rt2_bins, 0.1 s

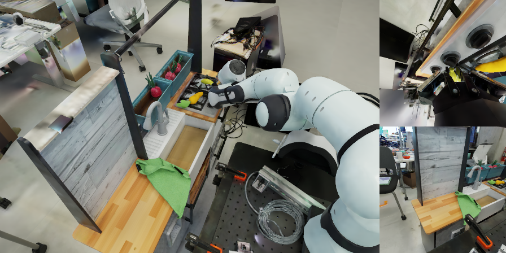R 579 -641 44, 40 -43 -81, 74 68 0, 27. Camera 245 361 914, 29 -60 -74, -90 -43 0

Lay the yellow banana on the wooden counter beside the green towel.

0 128 128 128 127 127 128 232
